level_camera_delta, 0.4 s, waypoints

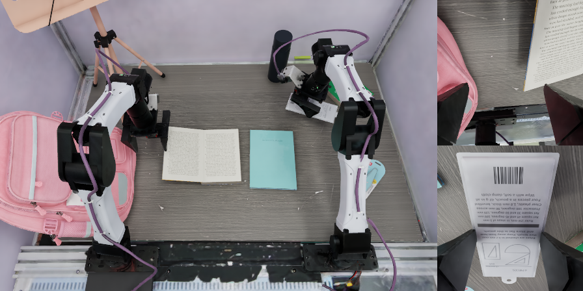R 294 897 661, -21 97 11, 37 -3 93, 72. L -231 866 491, 8 100 -2, 100 -8 1, 86. Camera 967, -2 87 49, 100 2 0

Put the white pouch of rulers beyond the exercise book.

R414512506498475500490 L500500500500500500501
